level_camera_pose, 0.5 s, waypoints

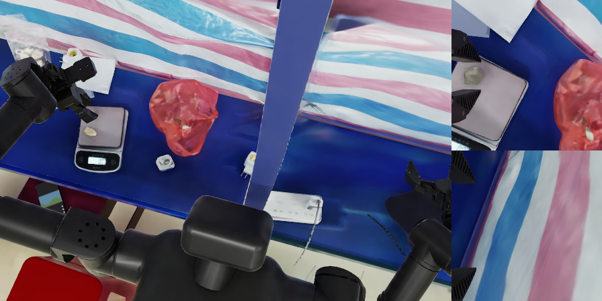R 536 1407 461, -8 59 81, 99 -2 12, 108. L -388 1482 632, 22 97 9, 38 0 -92, 39. Camera 1572, 0 95 32, 100 0 0
R634852365492559581599498512108 L403871408522597509538500408039

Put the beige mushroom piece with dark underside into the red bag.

L403876408522597509539500408040
